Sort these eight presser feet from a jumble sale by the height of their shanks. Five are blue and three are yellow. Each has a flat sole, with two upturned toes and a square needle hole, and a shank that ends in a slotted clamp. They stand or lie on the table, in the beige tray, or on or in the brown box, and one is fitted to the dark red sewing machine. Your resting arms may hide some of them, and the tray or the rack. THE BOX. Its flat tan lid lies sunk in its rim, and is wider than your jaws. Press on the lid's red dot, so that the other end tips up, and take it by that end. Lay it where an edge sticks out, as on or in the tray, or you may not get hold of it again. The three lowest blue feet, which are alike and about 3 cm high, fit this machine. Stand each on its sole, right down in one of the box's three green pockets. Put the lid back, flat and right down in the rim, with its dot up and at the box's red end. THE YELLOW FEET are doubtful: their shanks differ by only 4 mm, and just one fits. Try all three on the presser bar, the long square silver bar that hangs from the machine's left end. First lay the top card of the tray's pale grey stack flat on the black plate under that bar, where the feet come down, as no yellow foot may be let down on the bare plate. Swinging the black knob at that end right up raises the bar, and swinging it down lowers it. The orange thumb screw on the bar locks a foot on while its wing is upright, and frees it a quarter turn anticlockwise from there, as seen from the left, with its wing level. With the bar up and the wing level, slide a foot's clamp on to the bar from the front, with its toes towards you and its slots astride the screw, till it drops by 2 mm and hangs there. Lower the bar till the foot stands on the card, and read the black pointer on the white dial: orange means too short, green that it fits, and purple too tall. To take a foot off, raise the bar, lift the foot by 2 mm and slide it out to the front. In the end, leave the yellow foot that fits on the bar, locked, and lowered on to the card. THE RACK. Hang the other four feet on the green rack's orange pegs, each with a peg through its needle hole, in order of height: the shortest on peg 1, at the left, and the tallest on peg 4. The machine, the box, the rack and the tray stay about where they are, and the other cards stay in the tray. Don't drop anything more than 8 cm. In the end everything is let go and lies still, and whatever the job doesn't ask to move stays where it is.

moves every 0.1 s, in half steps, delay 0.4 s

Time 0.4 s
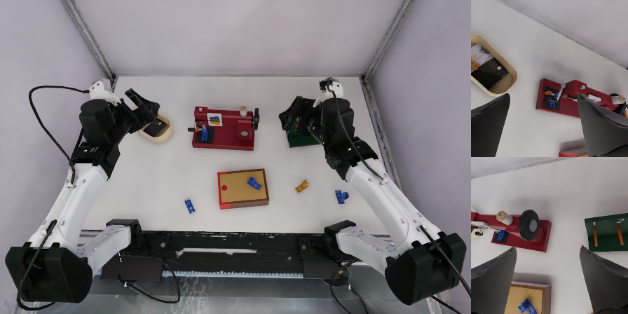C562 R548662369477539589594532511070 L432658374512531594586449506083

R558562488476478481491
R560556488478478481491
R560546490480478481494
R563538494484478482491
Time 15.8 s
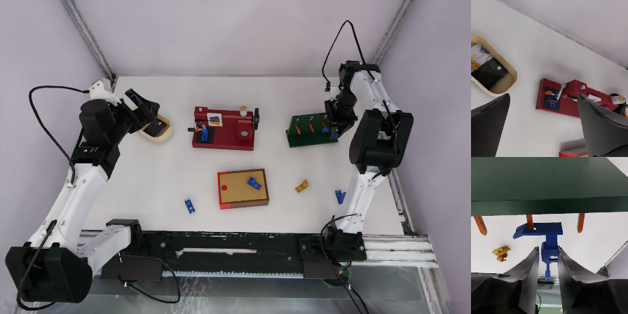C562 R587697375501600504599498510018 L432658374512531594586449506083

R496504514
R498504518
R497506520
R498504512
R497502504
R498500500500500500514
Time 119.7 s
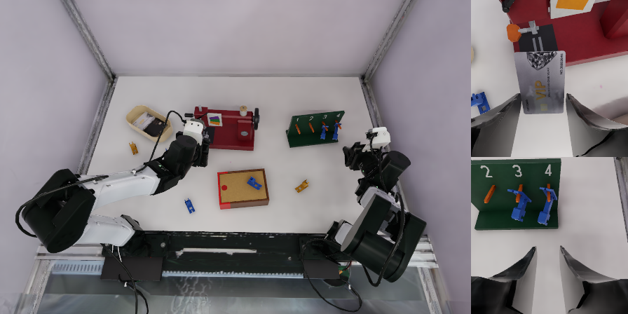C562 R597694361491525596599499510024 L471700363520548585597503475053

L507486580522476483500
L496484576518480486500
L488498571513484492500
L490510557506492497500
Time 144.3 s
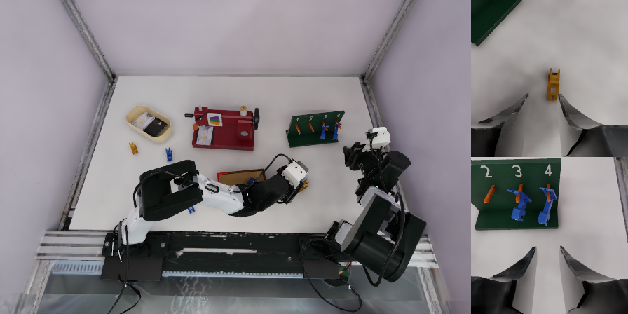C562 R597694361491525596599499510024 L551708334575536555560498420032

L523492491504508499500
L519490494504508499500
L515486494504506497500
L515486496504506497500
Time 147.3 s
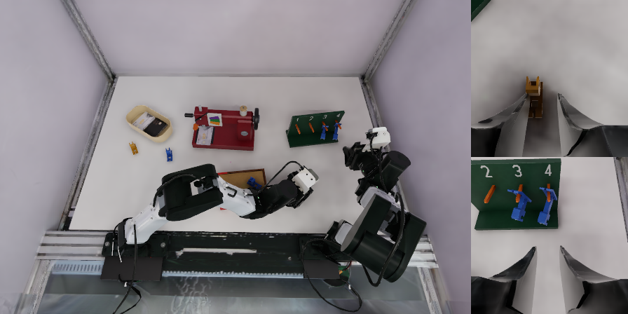C562 R597694361491525596600499510024 L560715333579535550554500416032

L496498512
hold
hold
hold
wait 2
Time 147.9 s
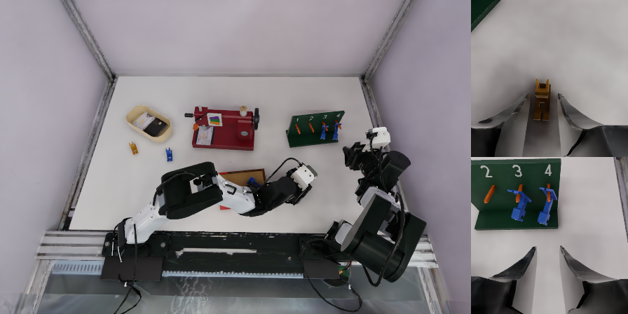C562 R597694361491525596600499510024 L560715336578535552555499417032

hold
L502500498
L502500500
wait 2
L502502500500498500469
L502502500500498500469
L500502500500498502480
L500506500500500502487
L498504500498500502487
L498504498498500502487
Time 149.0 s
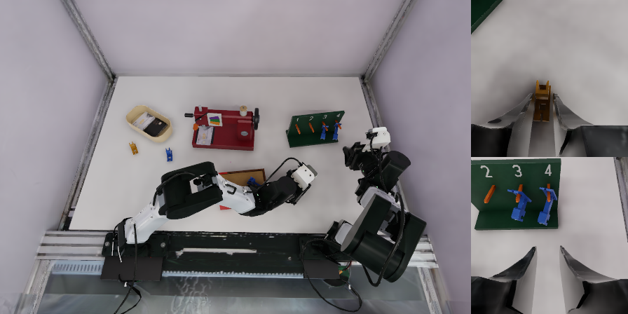C562 R597694361491525596600499510024 L560715336578534552555499417014

L498484498
L498466500
L498450500
L496434497
L496436497
L500438500
L504446501501500492490
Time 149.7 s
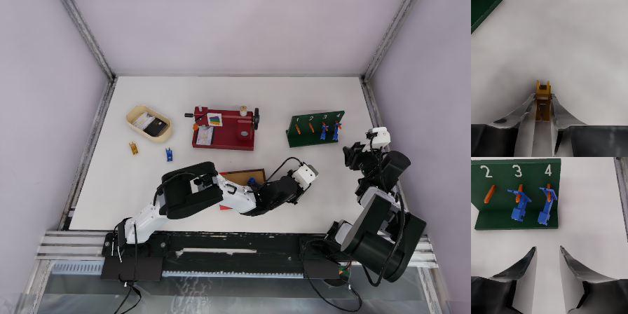C562 R597694361491525596600499510024 L561715336578535552555500417014

L502456500501500494490
L502458500501500494490
L502456500501500492490
L504456501501500492490
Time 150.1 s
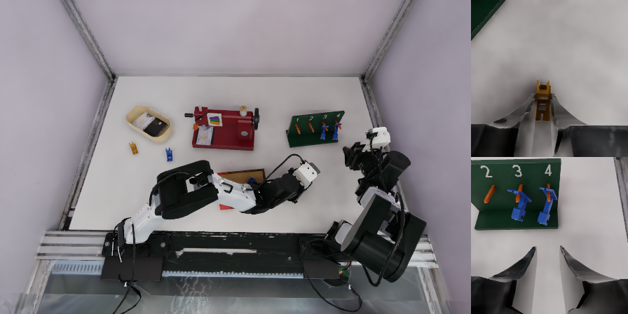C562 R597694361491525596600499510024 L560712336577538551555501417014

L504466501501500492490
L500484500
hold
L498512500
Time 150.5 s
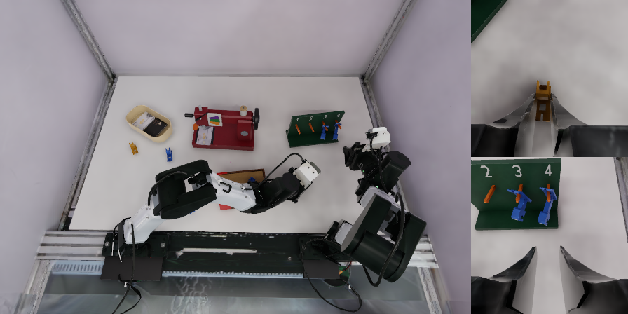C562 R597694361491525596600499510024 L560709336578536551555500417014

L498512500
L498510500
L498510500
L498510500
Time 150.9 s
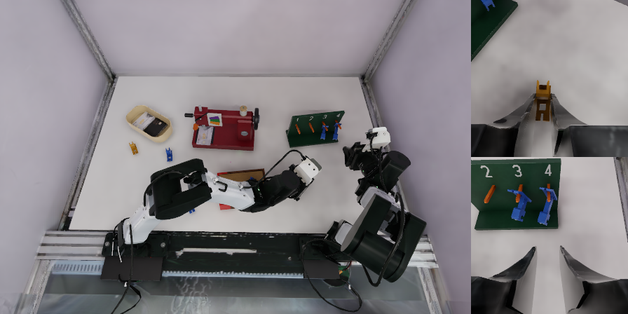C562 R597694361491525596600499510024 L560705336578534552555499417014

L498510500
L498510500
L498510500
L498510500
L477500509500494502490
L455490518500488502490
L431480529500480502490
L417454543502474498490
L418432554503470494490
L414432555503468494490
L410448552503466496490
L405468548500466500490
L399480547499466504490
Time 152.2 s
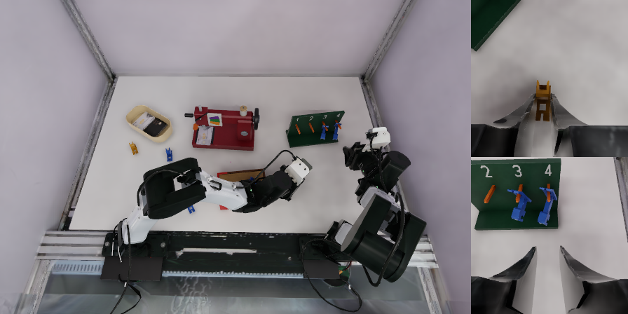C562 R597694361491525596600499510024 L550705339574537557561499421014

L399482549499466504490
L399480549499466504490
L397482549499466504490
L395488546499466504490
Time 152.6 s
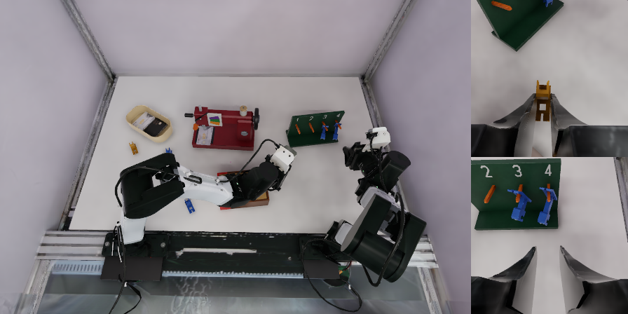C562 R597694361491525596600499510024 L539698345566534567572498430014

L395494544499468504490
L395500544499468506490
L395502544499466506490
L397502543499466504490
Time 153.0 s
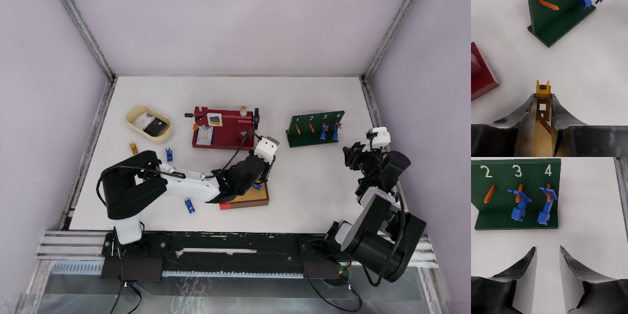C562 R597694361491525596600499510024 L526695352556534576581497441014

L396506540499466504490
L394512540499468504490
L396512540499468504490
L400514541499468504490
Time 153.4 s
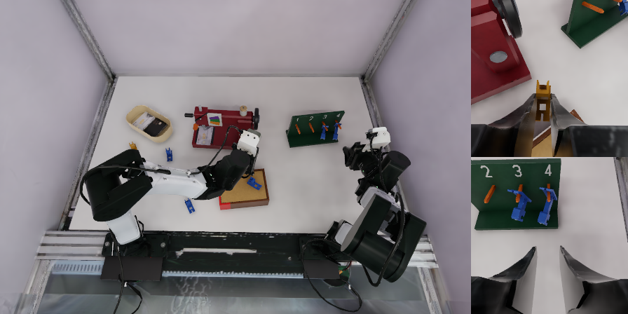C562 R597694361491525596600499510024 L512695358545534583588497453014

L404510541502468502490
L406510540502468500490
L404514539502468500490
L404516537504468499490
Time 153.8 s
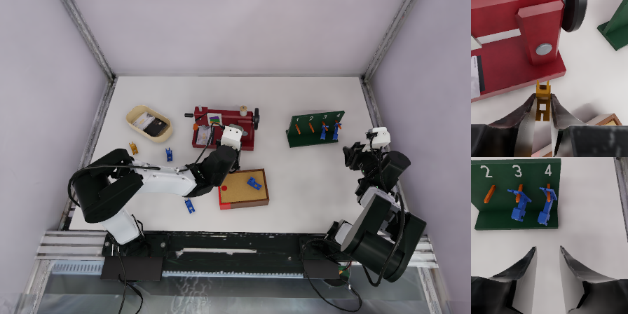C562 R597694361491525596600499510024 L498698364532536588594498466014

L406518538504470499490
L434510525504478499490
L442512526504480501490
L450514526502482500490
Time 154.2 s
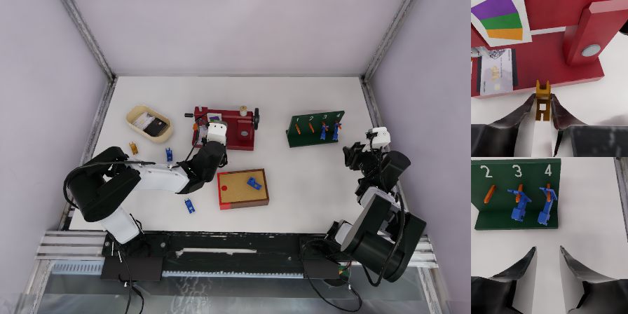C562 R597694361491525596600499510024 L484701370519537591598499480014

L446522525502482502490
L451528520497484506490
L465526518497490506490
L477520521497492506490
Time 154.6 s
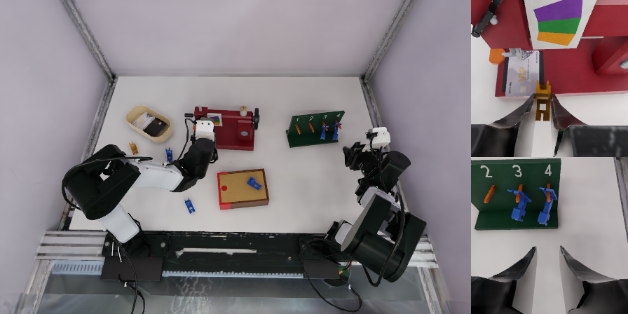C562 R597694361491525596600499510024 L476701374512534593599496489014

L481516524499494504490
L487512520499496504490
L495504522
L501500524
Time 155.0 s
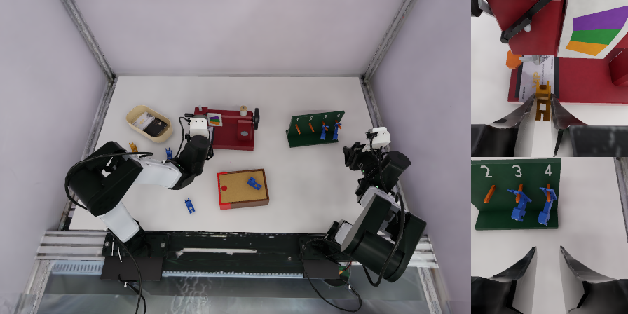C562 R597694361491525596600499510024 L471704378506534594600497494014

L502498529
L504498531
L502496527
L502498518
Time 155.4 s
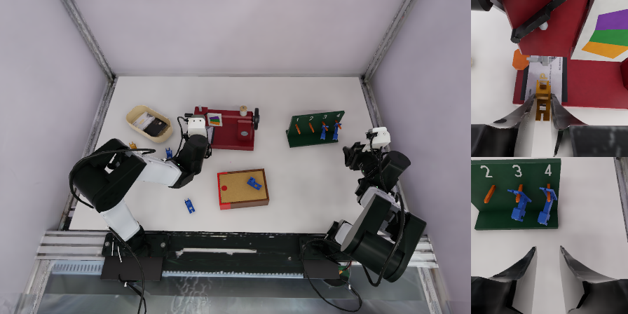C562 R597694361491525596600499510024 L470706379505535593600497496014

L500498514
L500498512
L500498512499500506490
L498500512499500506490
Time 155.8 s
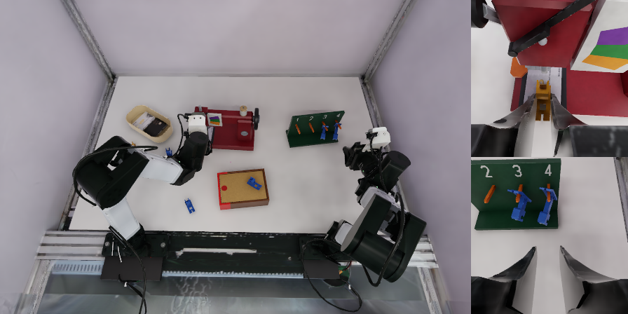C562 R597694361491525596600499510024 L470705382505535594600496496014

L499500510
L496506503497500506490
L496508499
L498508498
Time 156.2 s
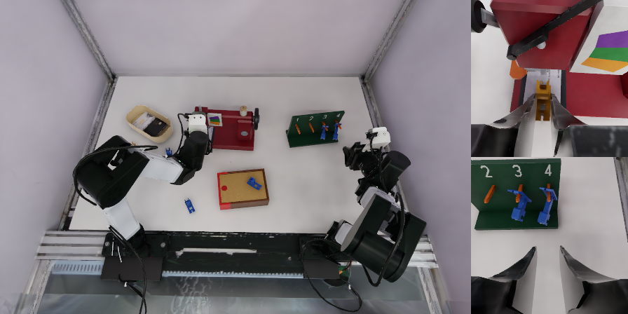C562 R597694361491525596600499510024 L470705383505534594600496496014

L498506498
hold
hold
hold
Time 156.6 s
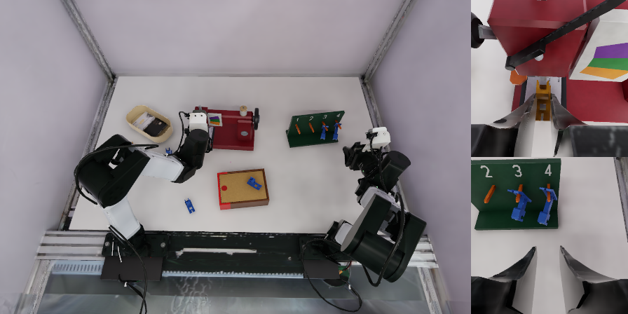C562 R597694361491525596600499510024 L470705383504535594600498496014

hold
hold
L502498502
L501498504
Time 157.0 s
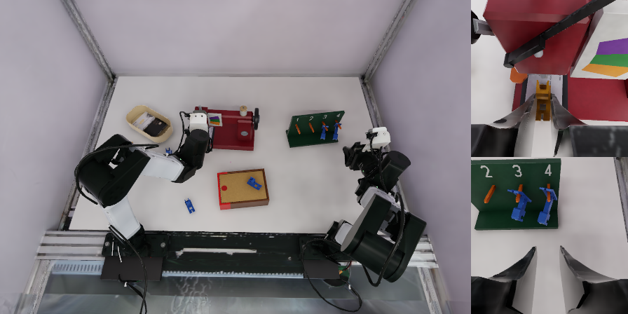C562 R597694361491525596600499510024 L470706383504536593600499496014

L501498506
L501500506
L501502504502500500490
L501502504
L501500504
L501496504
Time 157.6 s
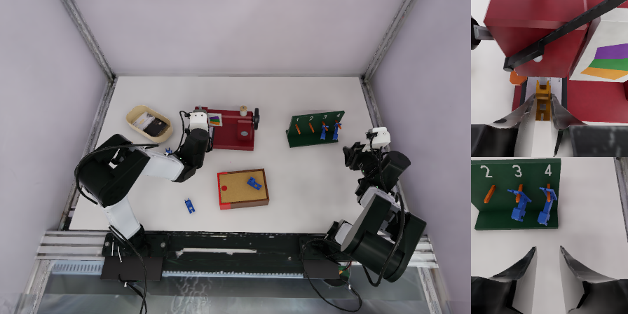C562 R597694361491525596600499510024 L470705384504535594600498496014

L503492504
L503492504
L503492504
L503492504
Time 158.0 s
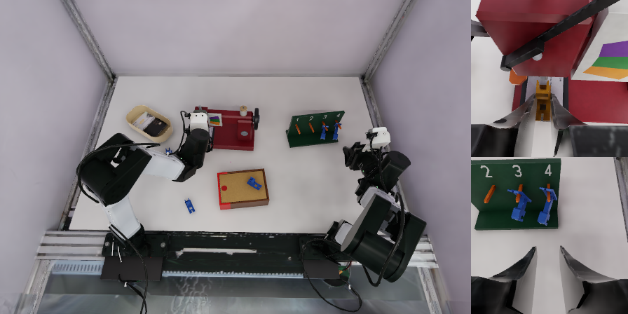C562 R597694361491525596600499510024 L470706384504536593600499496014

L501494504
L502496502
hold
hold
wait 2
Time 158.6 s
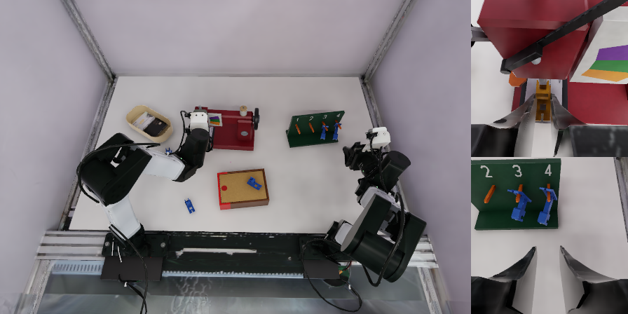C562 R597694361491525596600499510024 L470705384504535594600499496014

hold
L500502500
L500500502500502502490
L499500504
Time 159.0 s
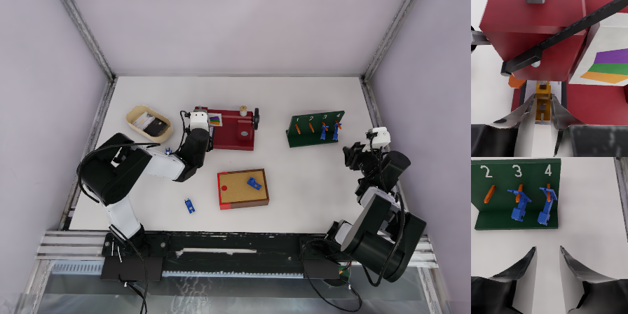C562 R597694361491525596600499510024 L470705385504534594600499496014

L499498506
L501498508
L503498508
L505498511
L502500512
L502502514
L502502514
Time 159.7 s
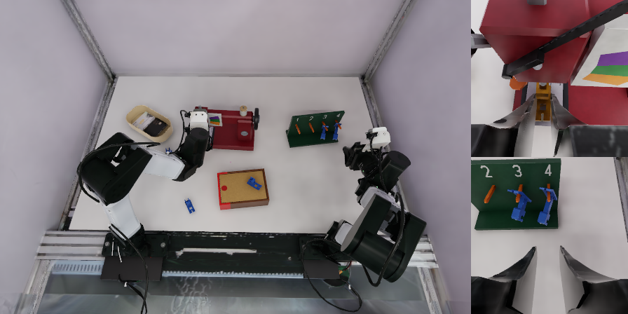C562 R597694361491525596600499510024 L470705385504534594600499496014

L501502508
L501502504
hold
hold
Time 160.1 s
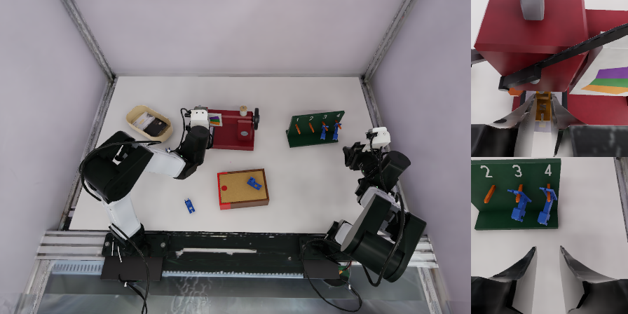C562 R597694361491525596600499510024 L470705387504534594600499496014

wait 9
L500500502
L502502500
L502502500500502498514
L502502500500500498509
L502502500500502500508
hold
L503502496
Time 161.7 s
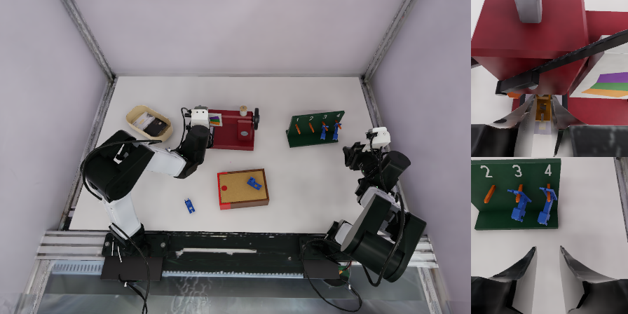C562 R597694361491525596600499510024 L470705388504534594600499496014

L501502496
L501500478
L501498462
L498496443
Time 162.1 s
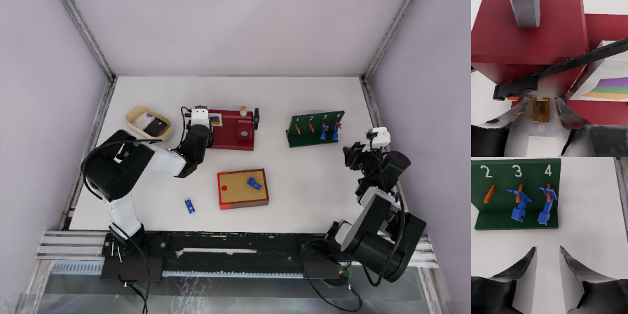C562 R597694361491525596600499510024 L471706388505534594600499495023

L493492432
L492482436
L491484448
L486492454498494498500
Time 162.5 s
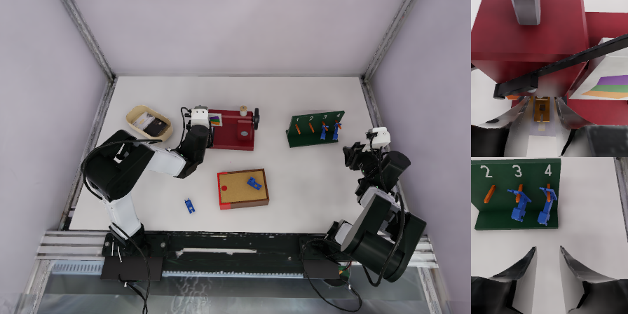C562 R597694361491525596600499510024 L471706386506535594600500494023

L486502456496494499500
L486504458496494499500
L485506460496496499500
L485508460496496501500
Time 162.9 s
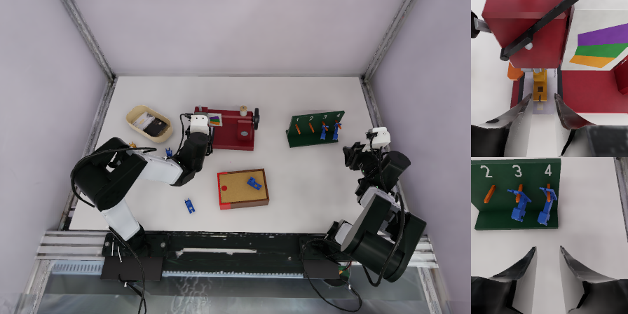C562 R597694361491525596600499510024 L471703380507533594600499493023

L485506460496496501500
L487506464496496501500
L488506470496496501500
L485510476496494501500
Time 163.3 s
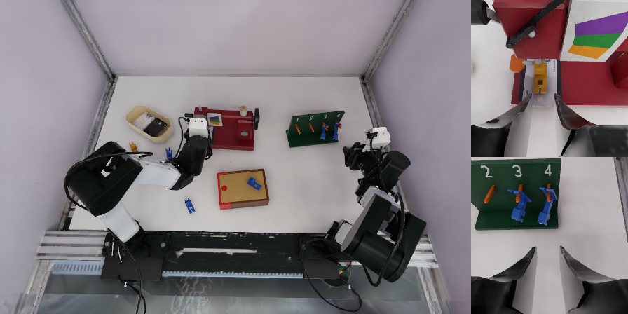C562 R597694361491525596600499510024 L471702377507532594600498493023

L485514476494496503500
L487512476496496503500
L487512476496496503500
L491510481
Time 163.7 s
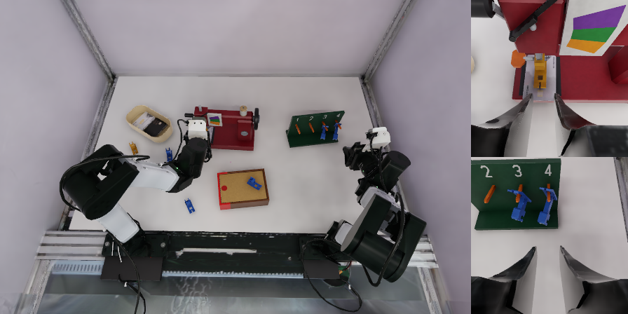C562 R597694361491525596600499510024 L471701375507532594600498493023

L493506491
L494504497
hold
hold
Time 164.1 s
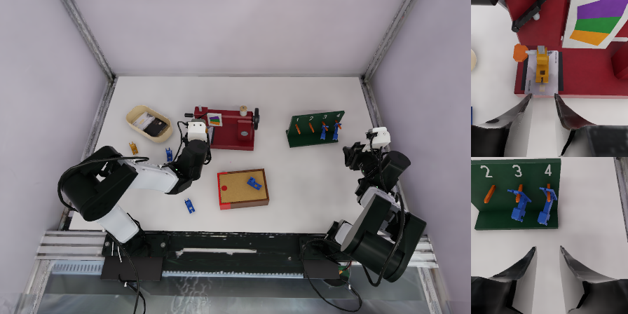C562 R597694361491525596600499510024 L470703373506533594600499494023

hold
hold
hold
L494484503501504510500
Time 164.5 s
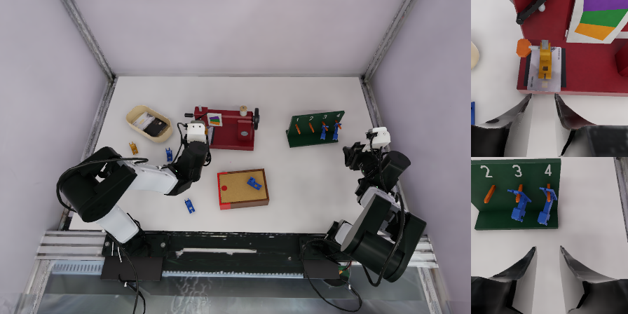C562 R597694361491525596600499510024 L469703372505534594600499495023

L489468509503508523500
L485450510505512535500
L486442514508518545500
L485440518507520553500
L487438522508520558500
L487438524508520558500
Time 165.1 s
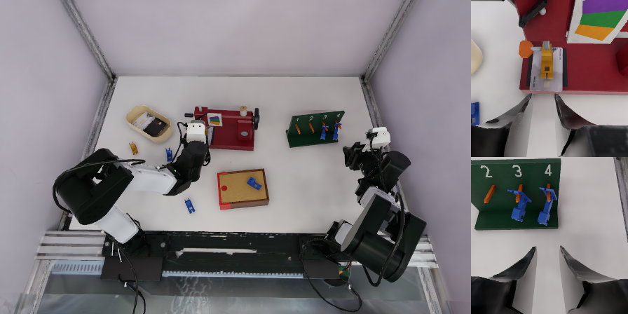C562 R597694361491525596600499510024 L468700372505533594600505493023

L487440524508520558500
L484444526508520560500
L486446526510520560500
L488448527510520558500
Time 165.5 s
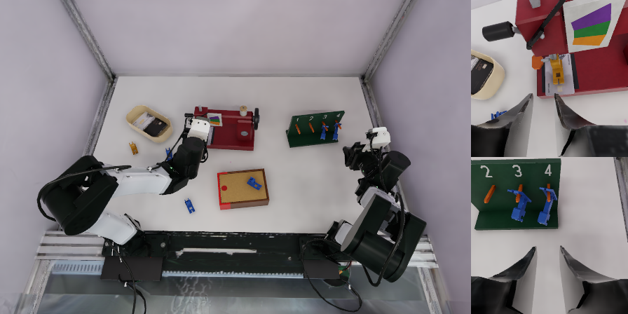C562 R597694361491525596600499510024 L466693373505531595595528486023

L490450527510520558500
L492448527513520556504
L494448529513520556500
L496452528513520556500
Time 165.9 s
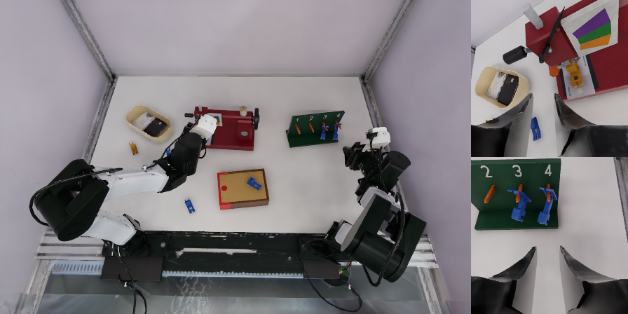C562 R597694361491525596600499510024 L462688374504529595582553480023

L498452530515520554500
L500454530517520553500
L500456530517520551500
L500464530517518553500
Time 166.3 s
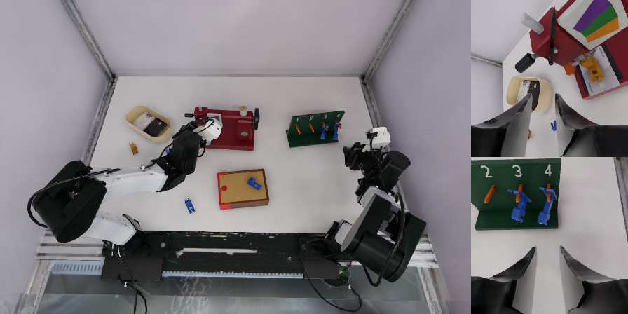C562 R597694361491525596600499510024 L460685375504529596562574475026

L498476526515518554500
L499490524515516556500
L499502522512516558500
L499506520511516554500
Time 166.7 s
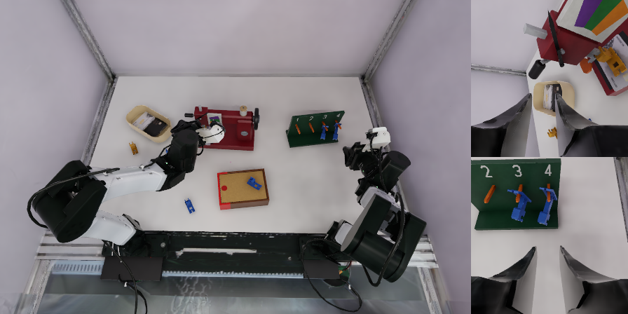C562 R597694361491525596600499510024 L458680378505525597540588476026

L501504520512514548500
L502496518512512532500
L504494515509508519500
L504494513507506511500
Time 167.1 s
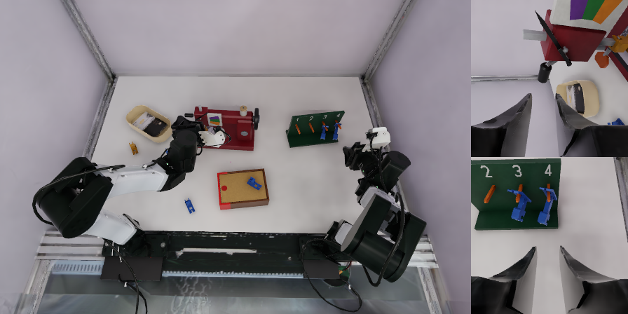C562 R597694361491525596600499510024 L458680379505522597514597478026

L505496511505506505500
L505500511504504503500
L505502511
L505504509
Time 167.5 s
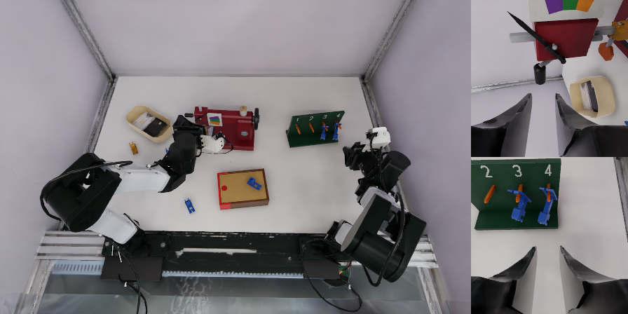C562 R597694361491525596600499510024 L457680380505519598501598481026

L503502506
L503496504
L502496502
hold
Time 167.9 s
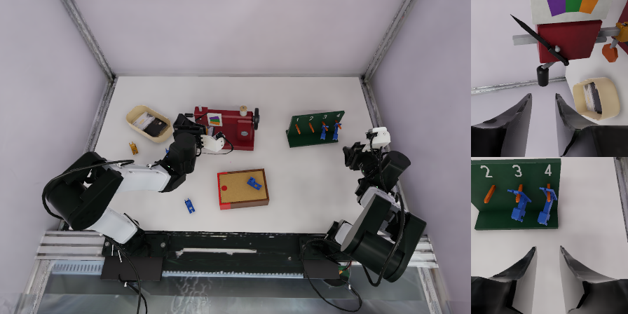C562 R597694361491525596600499510024 L457680381506518598499598482026

hold
L501500510
L501502522
L502504531
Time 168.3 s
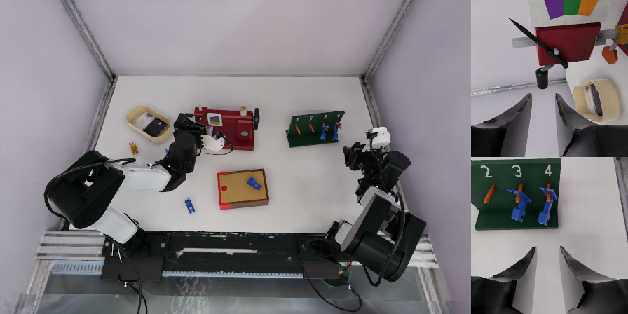C562 R597694361491525596600499510024 L458680381507518598499598482026

L506496533
L510486530
L511480522504502497500
L513484522504504497500
L515488524
